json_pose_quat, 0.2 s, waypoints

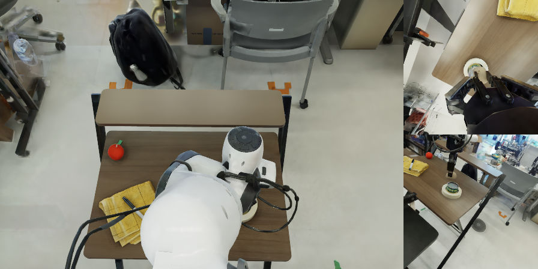R 582 -69 119, 1 -1 -100, 78 62 0, 30. Camera 245 2 1034, 51 3 -86, 5 -100 -1
{"arm": {"position": [0.582, -0.069, 0.119], "rotation": [0.005, 0.435, 0.900, -0.003], "gripper": 0.030}}

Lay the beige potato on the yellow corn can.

{"arm": {"position": [0.587, -0.088, 0.122], "rotation": [0.000, 0.423, 0.906, 0.000], "gripper": 0.000}}
